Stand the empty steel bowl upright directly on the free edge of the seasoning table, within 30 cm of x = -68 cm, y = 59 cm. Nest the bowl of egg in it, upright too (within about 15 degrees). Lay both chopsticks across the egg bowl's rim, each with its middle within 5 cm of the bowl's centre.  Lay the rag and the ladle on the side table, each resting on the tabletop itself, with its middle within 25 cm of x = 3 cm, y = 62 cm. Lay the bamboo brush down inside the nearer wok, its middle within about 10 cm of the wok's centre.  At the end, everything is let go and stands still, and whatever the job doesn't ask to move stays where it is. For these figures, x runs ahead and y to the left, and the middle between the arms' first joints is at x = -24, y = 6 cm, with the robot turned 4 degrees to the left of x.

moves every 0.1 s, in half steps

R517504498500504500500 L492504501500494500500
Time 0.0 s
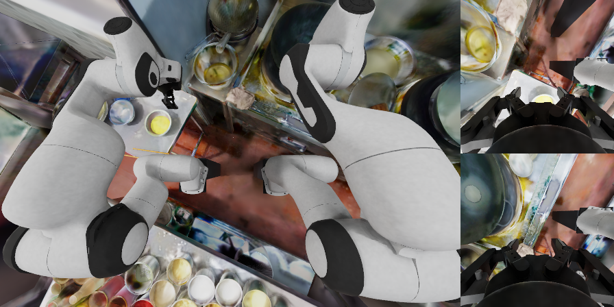C582 R554651335498600501497501400085e555567216 L424655332500600497500497400085e425567216

R532508494500508500500 L485506504503490500500
R554514491500514500500 L465514506504476501500
R574518488498518499500 L448522509507464500500
R585524484498518499500 L434532508507456500494
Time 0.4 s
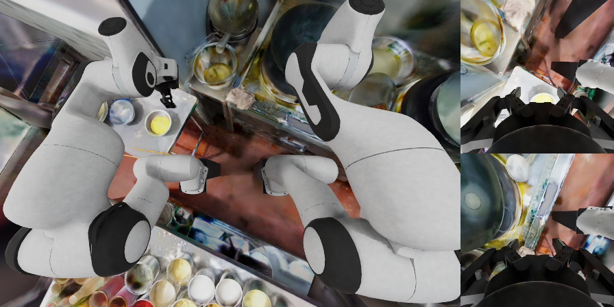C582 R560651335497600501491500400085e554567216 L420655333500600500511500401085e426567216

R589528482498520499500 L427540507509452502494
R586530482498518499500 L424544505508450503492
R586530482498518499500 L422546507506448505500
R585530484498516499500 L422546507505448506500
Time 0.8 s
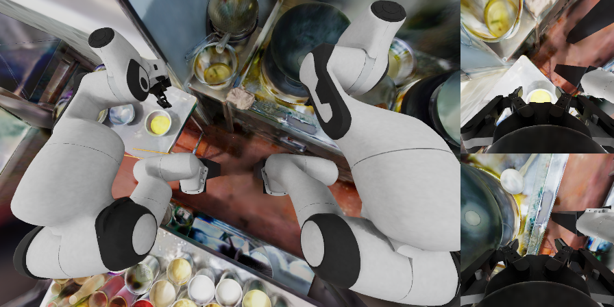C582 R572654333497600500480500402085e553567216 L410659335499600506535505406077e430567217

R586530485498516499500 L423546509505448506500
R585532487497516498500 L423548512504450505495
R587534488496516499500 L423548512502450507495
R587534488496516499500 L422548511502450507493
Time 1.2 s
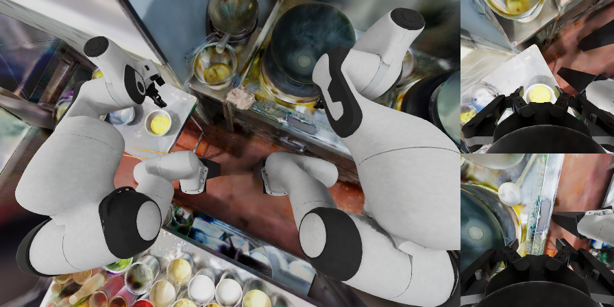C582 R584656330497600501471500404085e552567217 L399663337496599509557510419072e432565221

R587534488496516499500 L422548511502450507500
R590534488496516499500 L423548509501450508500
R590532488496516499500 L423548509501448508500
R591530489496516499500 L424548511500448510495
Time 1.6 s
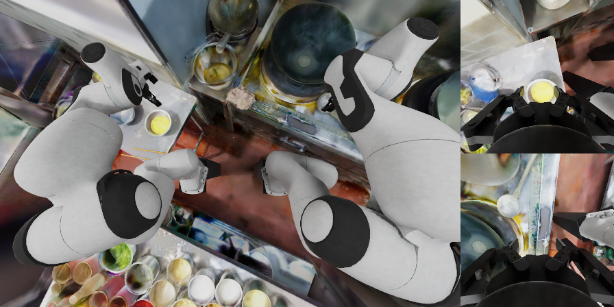C582 R595660328497600501461500408085e551565221 L388667338490599511576514436069e434563228

R593528490496516499500 L426548512500450510495
R592526492496516499500 L425548513500450510493
R594526491494516498500 L425546516500450510500
R594526491493514500500 L424544518500450510495
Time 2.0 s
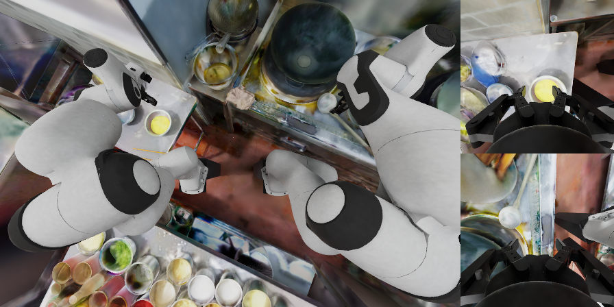C582 R607662326497600501452499412085e552563226 L377672339483598510589519458062e433561236

R594528491493514500500 L423542519500450510500
R594528491493516500495 L423542522498450509500
R596530490493516500495 L423542522498450509500
R597530488494516498495 L422542524497450510495
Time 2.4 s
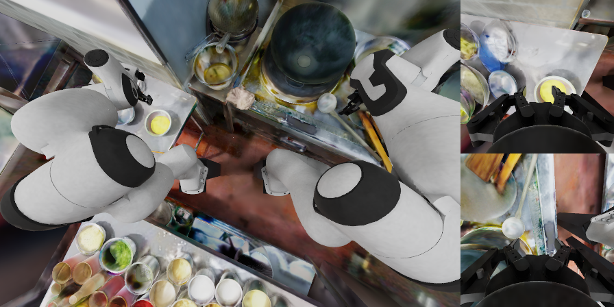C582 R618665325496600500444498417080e555561232 L367676340476597506595524482060e431559246

R595530487494516498500 L422544524497450510495
R595530487494516498500 L422544524497450508493
R595528487493514500500 L422546527497450508500
R595528487494514501500 L421546525497450508500
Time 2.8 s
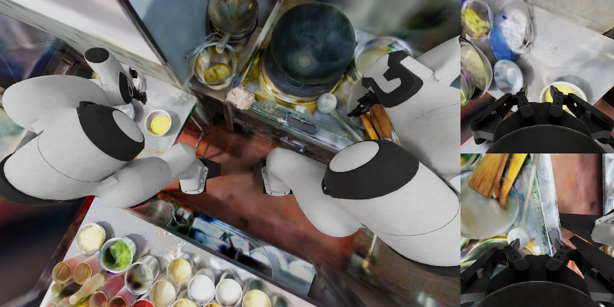C582 R630668323497600499436497423080e559560239 L356680342471596499595529506053e425559256

R594530488494516501500 L421546525497450508500
R593530490496516502500 L423546522494450508500
R592532492496518502500 L423546519492450507500
R590530493498518503500 L426544519491450508493
